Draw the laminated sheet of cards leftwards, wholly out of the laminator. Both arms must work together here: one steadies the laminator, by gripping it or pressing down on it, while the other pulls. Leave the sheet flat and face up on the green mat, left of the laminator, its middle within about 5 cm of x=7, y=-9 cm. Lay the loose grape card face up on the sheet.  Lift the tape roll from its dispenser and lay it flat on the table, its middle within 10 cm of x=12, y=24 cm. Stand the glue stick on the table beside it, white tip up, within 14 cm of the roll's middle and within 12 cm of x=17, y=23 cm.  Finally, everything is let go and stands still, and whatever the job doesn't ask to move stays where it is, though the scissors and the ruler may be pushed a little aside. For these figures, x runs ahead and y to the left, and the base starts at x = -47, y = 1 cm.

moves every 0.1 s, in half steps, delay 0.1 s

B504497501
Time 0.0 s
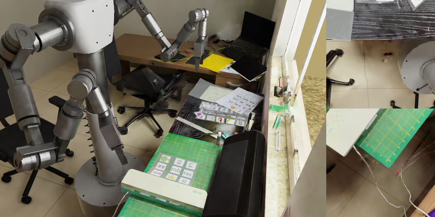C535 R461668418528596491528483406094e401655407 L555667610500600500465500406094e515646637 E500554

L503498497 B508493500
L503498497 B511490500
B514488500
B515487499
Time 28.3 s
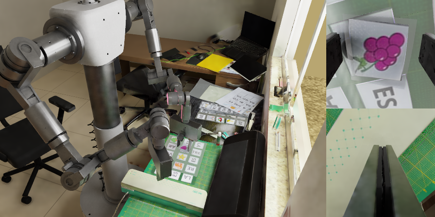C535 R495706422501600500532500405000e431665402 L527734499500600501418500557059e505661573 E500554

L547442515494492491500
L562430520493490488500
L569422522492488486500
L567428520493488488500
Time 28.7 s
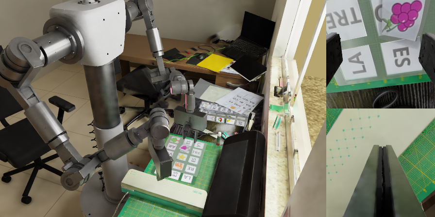C535 R495706422501600500532500405000e431665402 L534722501505600497415506553059e508661576 E500554

L558438520494490490500
L532466511497496493500
L508492503
hold
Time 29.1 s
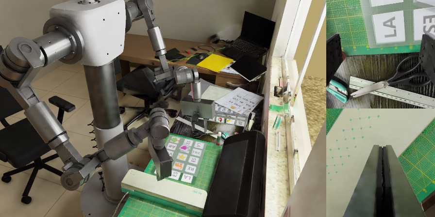C535 R495706422501600500532500405000e431665402 L547709505514599493413515546059e514658579 E500554

hold
L515502500e504496498
L561500506501496497500e516486498
L614498516502494495500e533474495
L656494528501494493500e545462495
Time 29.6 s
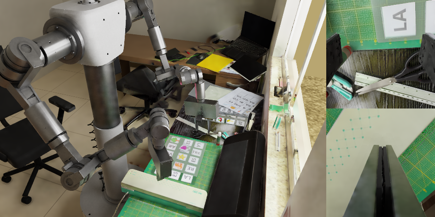C535 R495706422501600500532500405000e431665402 L555710506515599495412516545059e516656578 E500554

L678490540501492491500e552454494
L683486553500492494500e553446493
L674484563498494496500e553442492
L653484563497496497500e549442493
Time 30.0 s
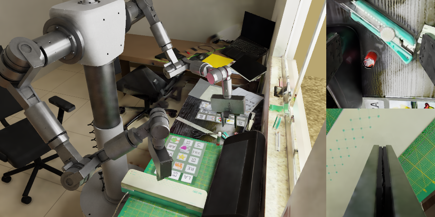C535 R495706422501600500532500405000e431665402 L588709514519598496411519542059e526648577 E500554

L623488558493498499500e543446493
L592492547494500500500e535452495
L563496533496500502500e526460494
L535494516e516476496
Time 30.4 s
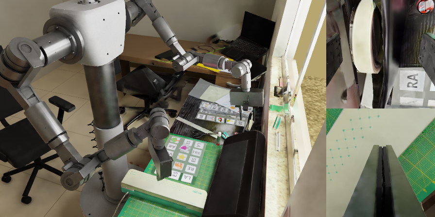C535 R495706422501600500532500405000e431665402 L617707528520598493411521540059e535636576 E500554

L510496504e504494500
hold
hold
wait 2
R500500500500500500540 L503508501498502501485
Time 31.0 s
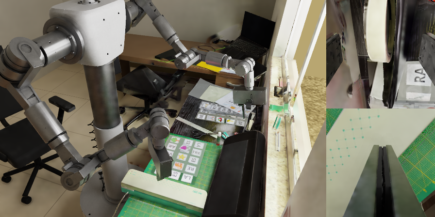C535 R495706422501600500532500405000e431665402 L620706529520598492411521540059e537633575 E500554

R500500500500500500540 L504516500498502501485
R500500500500500500540 L504516500499500498494
R500500500500500500540 L504514500
R500500500500500500540 L504514500
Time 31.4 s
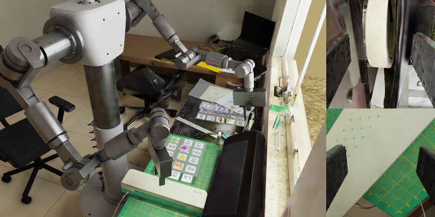C535 R495706422501600500532500405064e431665402 L621709529520598491411522541045e537633575 E500554

R500500500500500500520 L504512498
R500500500500500500505 L502510499
L502508499e509496511
L502510499e509494511
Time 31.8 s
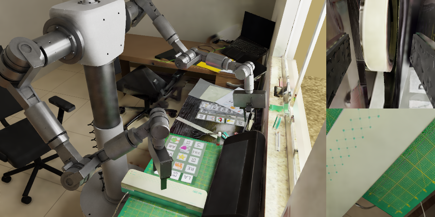C535 R495706422501600500532500405094e431665402 L621712529520598491411522541045e538632575 E500554

L503510501
L502506499
L502506499
L502506499
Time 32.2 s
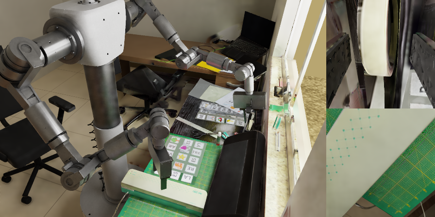C535 R495706422501600500532500405094e431665402 L622714529520598491411522541045e539631576 E500554

L500506500
L500504500
L502504499
L502504499
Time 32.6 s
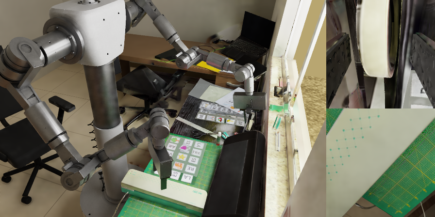C535 R495706422501600500532500405094e431665402 L622715529520598491411522540045e539631576 E500554

L502504499
L500506500
L500504500e508496510
L502504499e510494509
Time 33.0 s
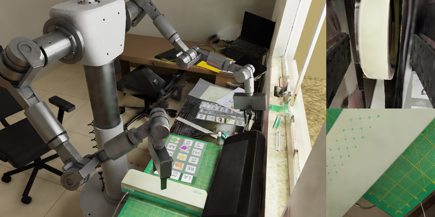C535 R495706422501600500532500405094e431665402 L622716529520598491411522540045e539630576 E500554

L503506501
L500504500
L500504500
hold
